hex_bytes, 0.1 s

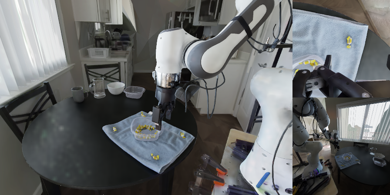R 74 344 508, 0 100 0, -52 0 -85, 85. Camera 548, 1 41 91, 100 -2 0

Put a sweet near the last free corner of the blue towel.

done
